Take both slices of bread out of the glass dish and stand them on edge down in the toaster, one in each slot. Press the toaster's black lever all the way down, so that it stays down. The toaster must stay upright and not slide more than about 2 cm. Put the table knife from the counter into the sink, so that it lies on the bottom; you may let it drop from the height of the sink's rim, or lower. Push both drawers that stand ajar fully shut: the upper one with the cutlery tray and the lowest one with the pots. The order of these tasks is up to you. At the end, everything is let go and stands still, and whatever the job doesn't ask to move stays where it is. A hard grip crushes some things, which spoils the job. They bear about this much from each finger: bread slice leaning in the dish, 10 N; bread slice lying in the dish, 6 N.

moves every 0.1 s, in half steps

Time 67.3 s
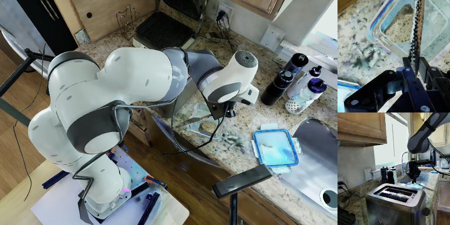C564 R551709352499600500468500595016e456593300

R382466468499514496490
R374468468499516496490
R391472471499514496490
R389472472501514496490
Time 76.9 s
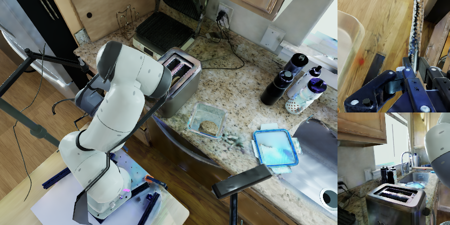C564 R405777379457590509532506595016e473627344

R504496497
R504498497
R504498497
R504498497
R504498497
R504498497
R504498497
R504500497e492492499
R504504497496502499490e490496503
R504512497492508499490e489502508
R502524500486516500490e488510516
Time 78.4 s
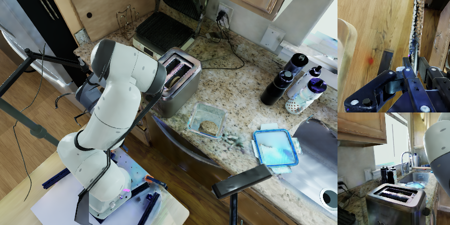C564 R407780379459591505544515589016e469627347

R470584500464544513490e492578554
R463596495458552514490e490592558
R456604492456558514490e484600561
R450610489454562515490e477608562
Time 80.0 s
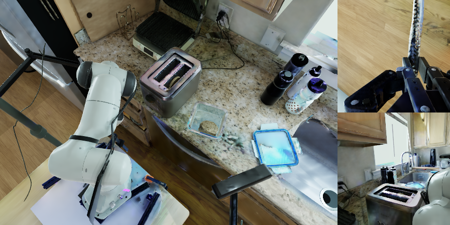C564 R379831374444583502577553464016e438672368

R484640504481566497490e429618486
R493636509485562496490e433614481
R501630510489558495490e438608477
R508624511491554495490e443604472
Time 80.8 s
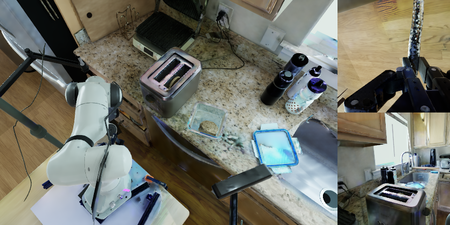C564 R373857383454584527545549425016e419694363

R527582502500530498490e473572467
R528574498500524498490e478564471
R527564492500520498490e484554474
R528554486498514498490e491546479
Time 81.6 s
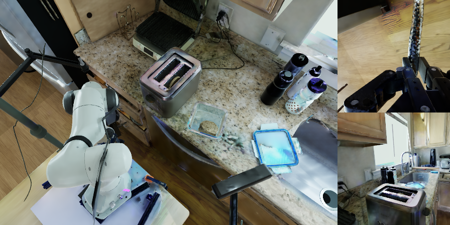C564 R373864387458584535535550421016e414700360

R531538473
R527534474
R516524482
R505512491
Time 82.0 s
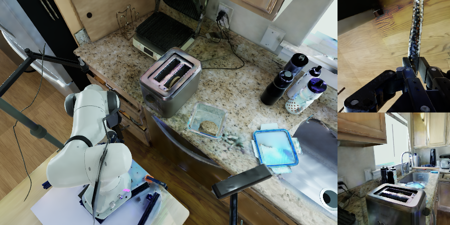C564 R377868383460585534533548419016e415703359

hold
R495494505
R497492505
R498492502
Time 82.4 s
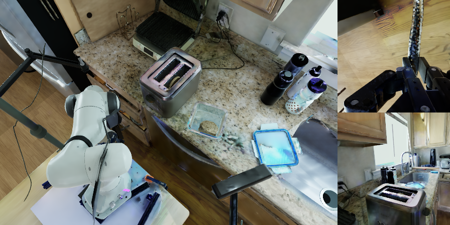C564 R376869384459585534533549419016e415704358

R500494498
R500494498
R500494498
R500494498
R502494498
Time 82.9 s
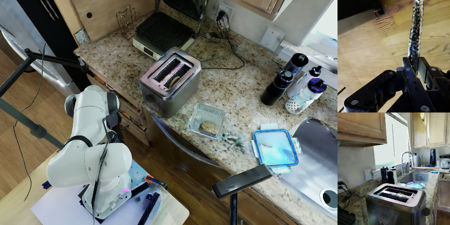C564 R376869384459585534533549419016e415704358

R502494498
R509494507
R518496516
R526496525
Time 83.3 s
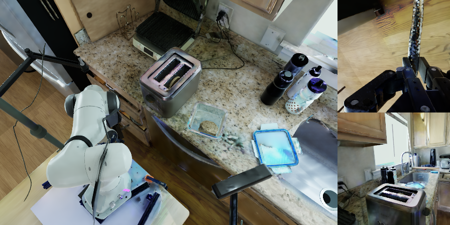C564 R377868385459585534534549419016e415704358

R531498532
R533500536e508500503
R536502541e508502501
R538504541
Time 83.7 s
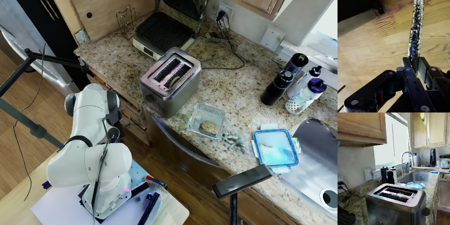C564 R378867386458585532534547419016e415703359

R538506541
R536506537
R531506534
R529506530
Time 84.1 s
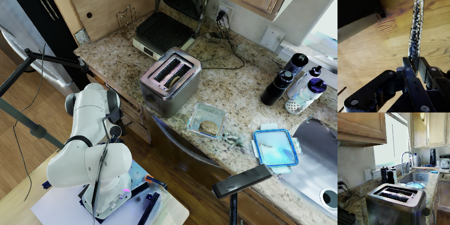C564 R381867390458585532534548419016e416703359

R527506531e499508496
R527506531e499508496
R524506527
R522508523
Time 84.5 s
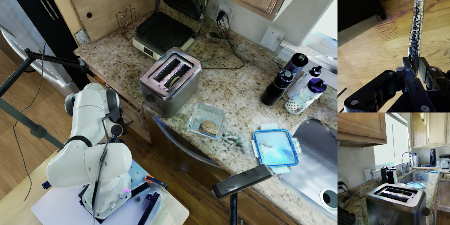C564 R383867392458585532534547419016e415703359

R517508520
R514508516
R512508516
R512508516
R512508514
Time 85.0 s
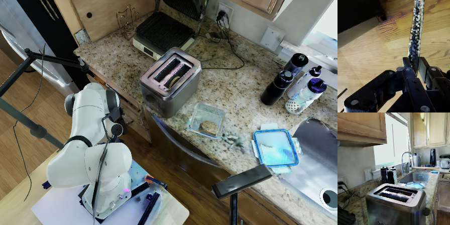C564 R383867392458585532533547418016e415703359

R512508514
R514508512
R514508512
R514508512
R514508512
R514508512
R514508512
R514508512
R507508503
R502508498
R497508492
R495508491
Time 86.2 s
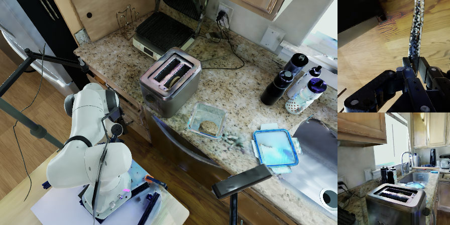C564 R383867392459585532534547419016e415703359

R490506487
R488506484
R483506480
R478506475e477500493
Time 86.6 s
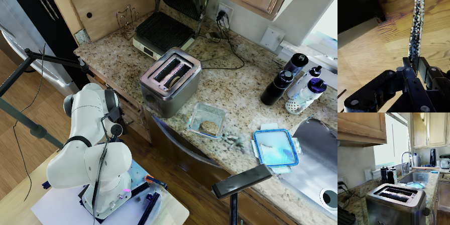C564 R383867392459585533534547419016e414703359

R478504473e477500493
R478504473
R480504473
R484504474
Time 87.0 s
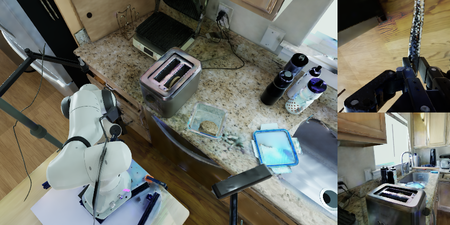C564 R382868392459585533535548420016e411703358

R488504475
R489504477
R489502477
R491502481
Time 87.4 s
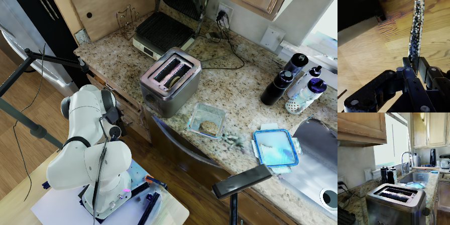C564 R382868390459585534533548419016e411703357

R492498489
R495496497
R496496501
R498496502
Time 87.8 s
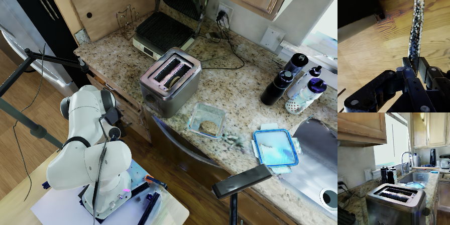C564 R381869388459585534534548419016e411703357

R498496502
R501496504
R501496504
R503496504
R503496504
R503496504
R503496504
R500498502
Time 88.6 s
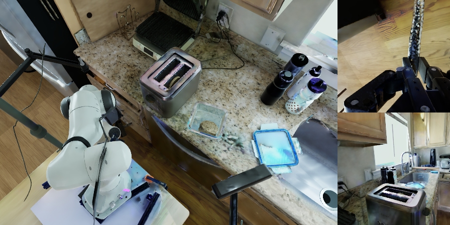C564 R381868389459585534534549419016e411703358

hold
hold
R501498494e500498502
R503496492498494500490e505494503
R504490485498490498490e509486509
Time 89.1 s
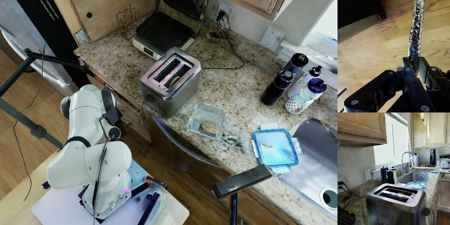C564 R381868389459585534534549419016e411703358

R505480479496484499490e516478516
R506470469492478499490e525466521
R509460464490472499490e534456527
R510450460490466499490e541448531
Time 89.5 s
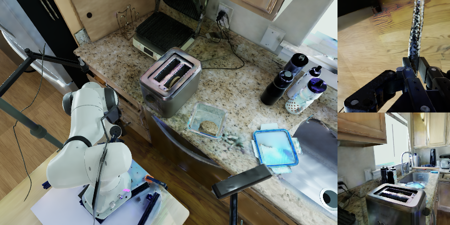C564 R381865385456586527542546422016e415699360

R512440456490462499490e549440533
R514428454492456501490e555432532
R515418451494452501490e561424532
R519410453496446503490e569418531
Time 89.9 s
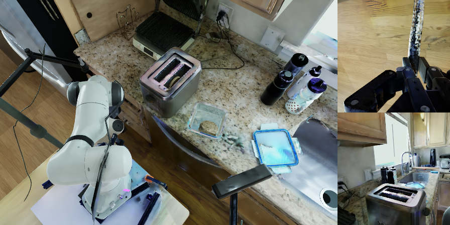C564 R383856379452586514558544432016e423691365

R522402456500442502490e574412526
R527394462505438503490e580408521
R530388467509434505490e583404516
R534384473515430504490e586400508
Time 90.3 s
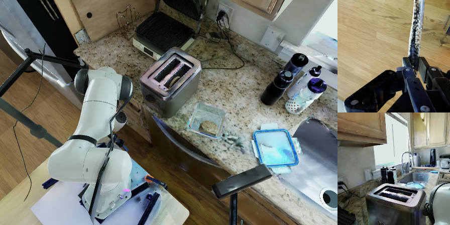C564 R385843375448586502574546451016e432680368

R539380478519428503490e587396502
R544378486525426503490e588394493
R548378493529426502490e587394486
R549380501535426501490e584394478
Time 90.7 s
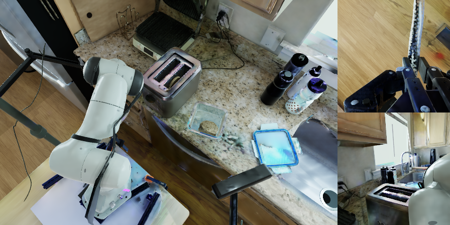C564 R391825374448585492585552494016e447665367

R550382507538426501490e581394470
R548384511542426498490e575398463
R547386516544428498490e569400458
R543388518546432495490e562402453
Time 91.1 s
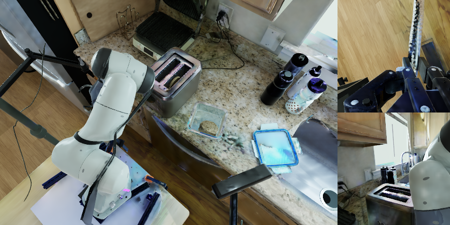C564 R398810375450586491580550532016e458652363

R539392521548434495490e555406450
R533396521548436493490e547412447
R527400522548440493490e541416446
R523404519546446493490e533422447
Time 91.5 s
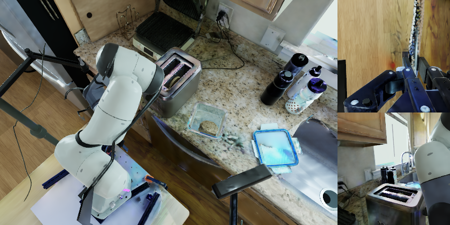C564 R404794377454589497560533572016e467639354

R516410516542452494490e525428448
R512418516540456494490e519436453
R509426519536462495490e512442456
R505436518531468493490e509452462
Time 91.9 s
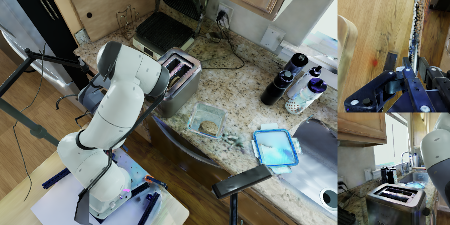C564 R406784377456590502543519588016e471631348

R503446518527474494490e504460469
R499456520522480497490e499468476
R497466525516488498490e498478484
R498476527510496499490e499486490
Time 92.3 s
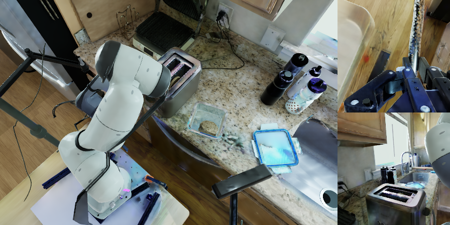C564 R406778375457590505530509595016e472626344

R498484531508502499490
R497488533506504499490
R497490533506504499490
R499490533504506499490
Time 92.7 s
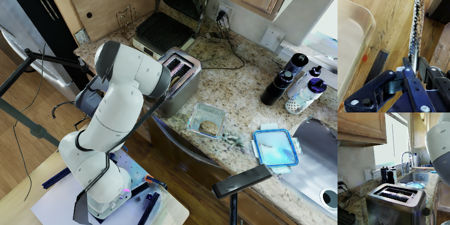C564 R406777376457590507529507596016e472625343

R498492529504506499490
R497494525
R499498518
R498500512
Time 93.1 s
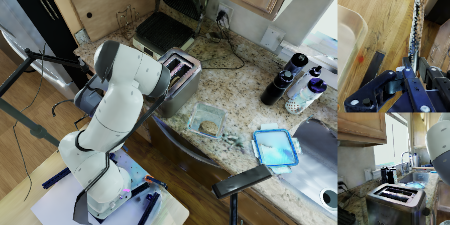C564 R406776379458590509530505595016e472625343

R497500505
R496502501
R496502499
R496502499
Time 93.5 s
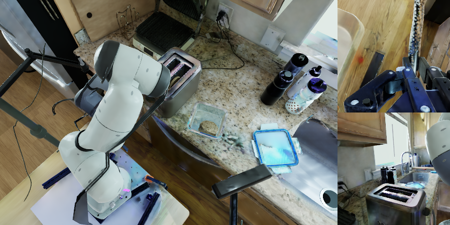C564 R406776379458590509531505595016e472625343

R496502499
R496502499
R496502499
R496502499
R498502498
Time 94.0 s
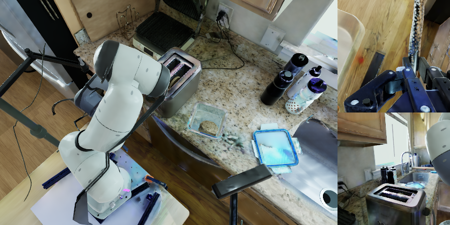C564 R406776379458590509531505595016e472625343

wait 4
R504500499e500498498
R514496498500496498490e491484493
R528488496499492492490e477464483
R548478493496488486490e455438470
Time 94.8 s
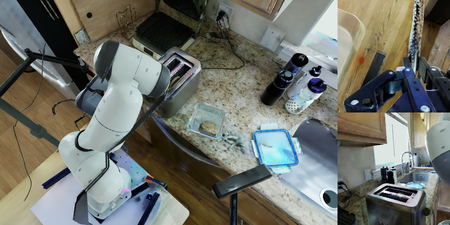C564 R406776379457590508530506595016e471624343

R565462491495484480490e431410455
R579444491496482474490e406388437
R592426491497478468490e385374417
R597410488499478466490e370368395
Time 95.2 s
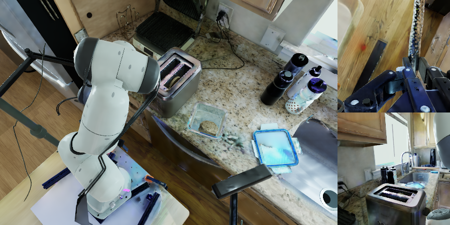C564 R416771380465594502525507597016e462613336

R608398478499480462490e358372373
R611386470496482460490e352382354
R606376465498486460490e347396334
R600366461499490462490e349414320
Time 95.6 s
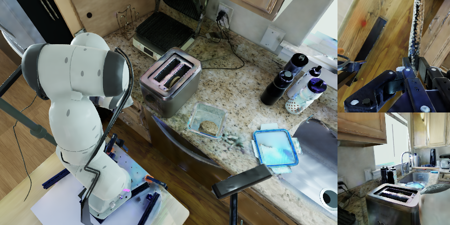C564 R429756379479598497518507598016e445598319

R587362459501494464490e353436309
R573360457503496467490e364458301
R566368452504498469490e375480304
R557378449506500473490e388500312
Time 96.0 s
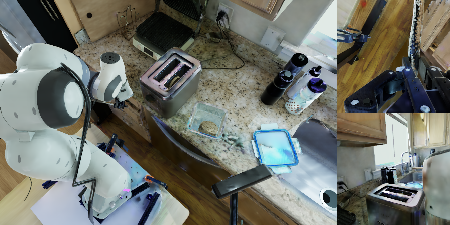C564 R438737375492600497517504598016e427591295

R547390449507500477490e404514326
R538404452507502481490e421524342
R530422457506502483490e436530366
R523440464506502487490e452530394
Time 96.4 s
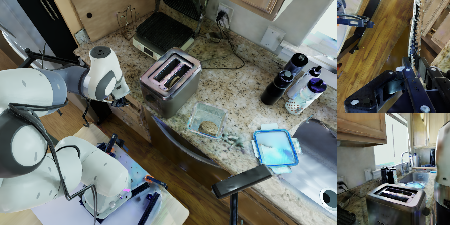C564 R442723370500600499519501598016e416593275

R520460471505500491490e469524424
R517478479503500493490e483516452
R516490486
R513498490
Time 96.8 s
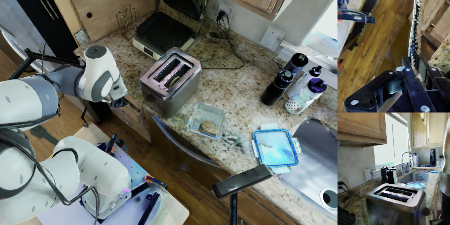C564 R442719368503600501519499598016e412595268

R511500492
R511500492
R511498494
R510498497
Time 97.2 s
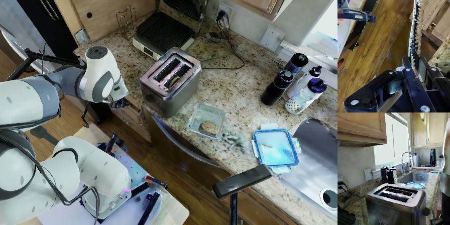C564 R443720367503600500520499598016e413595268

R506498499
R504498499
hold
hold
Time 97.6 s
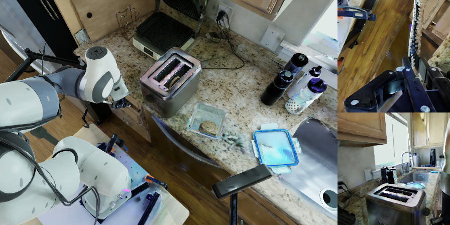C564 R444719367504600500519499598016e413595267

hold
hold
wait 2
R519498491500494498490
R540496480497488496490
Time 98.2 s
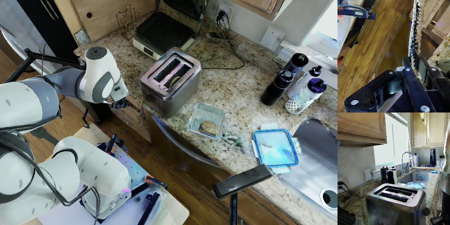C564 R445719366504600500518499598016e412595266

R564494467497482496490
R581492456495478495490
R592490448495476495490
R573490457495482495490
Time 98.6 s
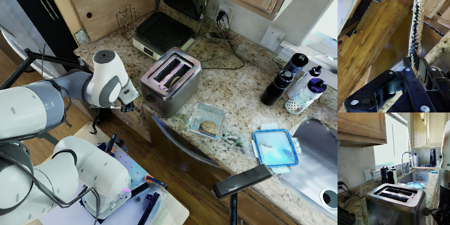C564 R455719361507600500508500600016e412596264

R573488457495482497490
R577488457493480495490
R586486451491478495490
R571488460493484497490
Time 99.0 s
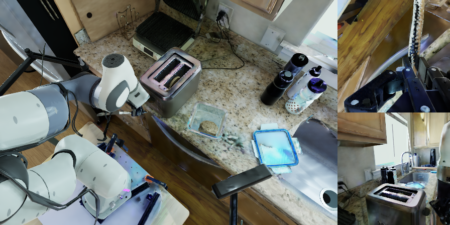C564 R466717356510599499499501600016e411597263

R569488462493486497490
R568488466493486497490
R579484462493486497490
R591482461493484497490
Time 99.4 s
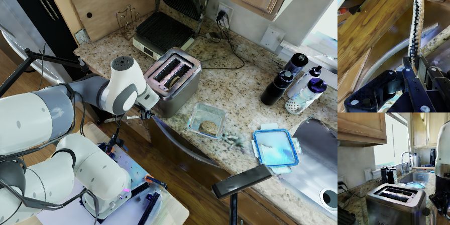C564 R475716351513599497492504600016e410597263

R600480461495484497490
R581482472495488497490
R581482476497488496490
R586482478495486497490
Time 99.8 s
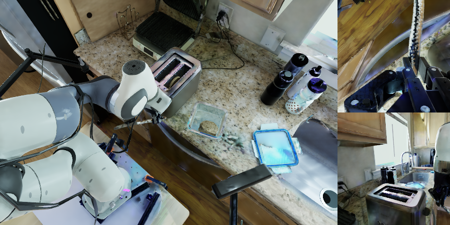C564 R487714346516599497486506599016e409597265

R598480476495484497490
R584486480496488499490
R588488481494488499490
R592492483494488501490
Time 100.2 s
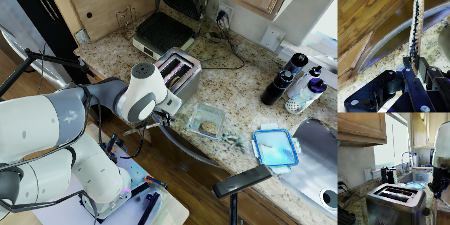C564 R496711342519598497481506598016e408597266

R605492483492486501490
R591498487494490503490
R595498486492490501490
R601500486492490501490
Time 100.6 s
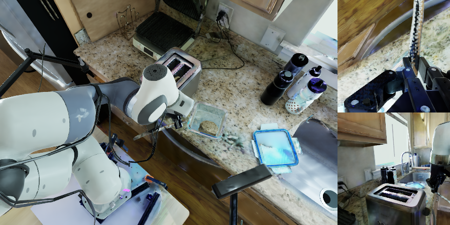C564 R508708339521598497475508596016e412595271

R611496484492488499490
R595500486494490501490
R599500484494490501490
R603500483494490501490
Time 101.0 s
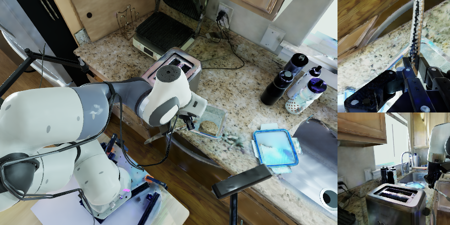C564 R518707337523597498471509595016e417593274

R614498480494488499490
R598502482494490501490
R600504482492490501490
R604504481492490501490
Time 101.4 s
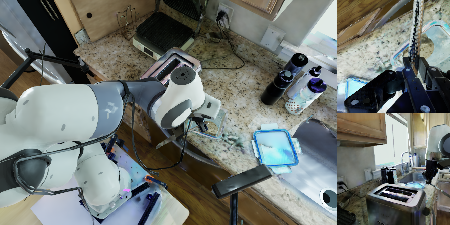C564 R531704334525597498466511593016e424591278

R616502479492488499490
R600506482494490499490
R604508481494492499490
R609508482494492499490
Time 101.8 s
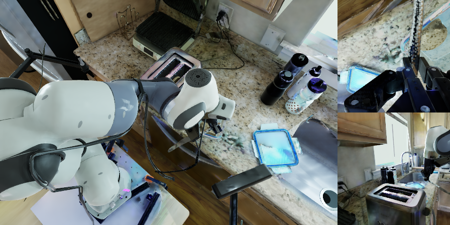C564 R542702332527596499462512592016e431590281

R618506481493490497490
R603508483494492499490
R605512483494492499490
R609512482494490499490
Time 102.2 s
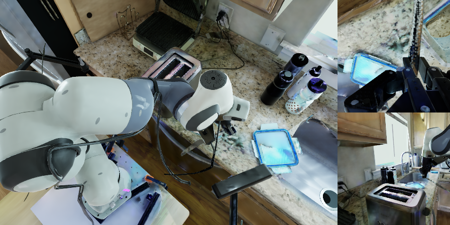C564 R553701330530595499459514590016e437589284

R617510481494490499490
R601512484496492501490
R603514485496492501490
R607514489498492500490
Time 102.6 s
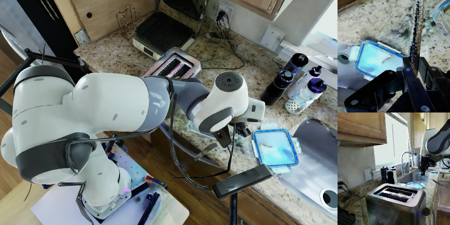C564 R566699327533595498455517588016e445590288

R617514487498492498490
R602516489498494500490
R604520489498494500490
R608522491498492500490
